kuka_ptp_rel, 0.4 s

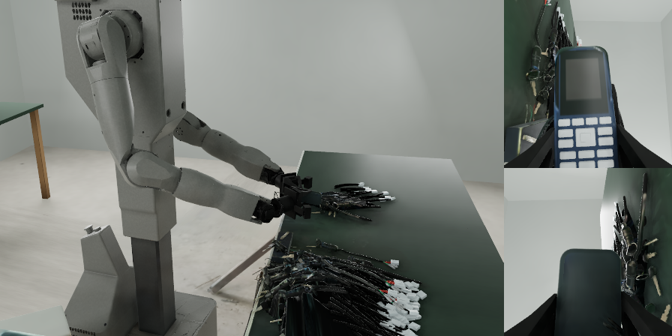R joints -18 -15 45 60 -106 -22 25, 611 78 123, 58 81 -2, -3 0 -100, 49. L joints -1 12 -10 -73 85 39 26, 574 93 126, 67 -74 -1, 2 0 100, 49. Torso joints -139. Camera 958 -1663 881, -29 89 -34, 95 31 0

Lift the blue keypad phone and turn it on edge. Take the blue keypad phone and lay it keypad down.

R: PTP_REL {A1 0.11, A2 0.14, A3 -0.03, A4 -0.12, A5 0.09, A6 0.45, A7 0.19}
R: GRIP(5.9)
L: PTP_REL {A1 0.02, A2 0.02, A3 0.03, A4 -0.08, A5 0.03, A6 0.04, A7 -0.04}
L: GRIP(7.6)
